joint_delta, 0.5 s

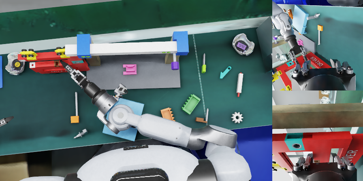R joints -48 77 -39 92 110 25 -9, 438 230 141, 75 66 0, 0 0 -100, 44. L joints 72 28 34 -95 58 -6 -69, 252 427 179, 41 -71 -56, 0 62 -79, 56. Camera 120 -3 1273, 17 -2 -99, -11 -99 0

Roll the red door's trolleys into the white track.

R512508488491506510502456 L500500500500500500500501
